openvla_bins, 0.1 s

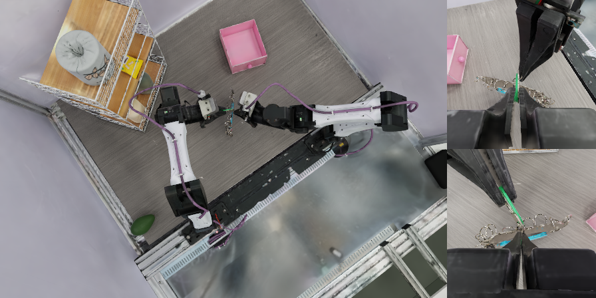R 47 -132 1038, -86 -27 43, 34 -93 10, 2. L -3 -131 996, 93 -22 28, 27 96 -13, 3. Camera 1181, 0 -11 -99

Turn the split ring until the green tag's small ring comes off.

129 128 128 130 123 125 0 127 129 129 128 128 128 0
